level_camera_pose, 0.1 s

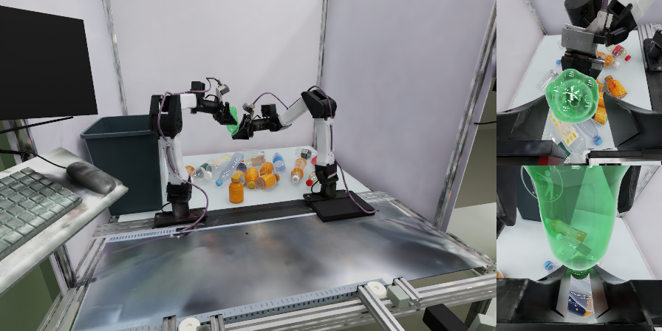R -73 375 1345, -99 8 -14, -16 -24 96, 28. L -82 286 1315, 89 24 40, 37 18 -91, 86. Camera 608, -1 37 93, 100 2 0
R482594586401508486484476596028 L480571579589524540537518409086

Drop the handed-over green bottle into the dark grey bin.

R482594586401508486484476596000 L480569580587523543539520410082
